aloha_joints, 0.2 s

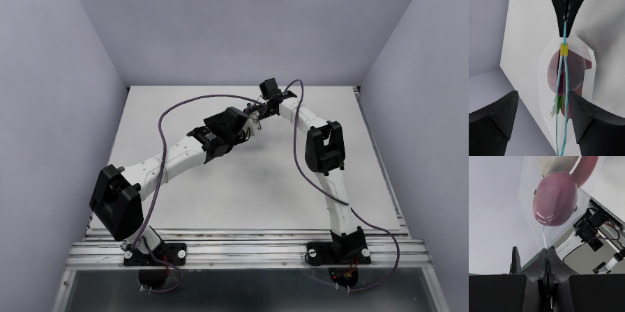R joints 22 145 127 -44 -68 70, 430 48 147, -18 92 -34, -58 -38 -72, 2. L joints -44 94 76 -28 -32 39, 376 102 196, 79 -2 -61, -57 -37 -73, 60. Camera -117 43 856, 50 0 -86, -1 -100 0
[-0.762, 1.633, 1.323, -0.490, -0.566, 0.674, 0.67, 0.376, 2.537, 2.225, -0.765, -1.179, 1.222, 0.02]

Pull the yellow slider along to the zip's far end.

[-0.750, 1.633, 1.351, -0.518, -0.544, 0.688, 0.68, 0.383, 2.539, 2.230, -0.772, -1.170, 1.220, 0.00]
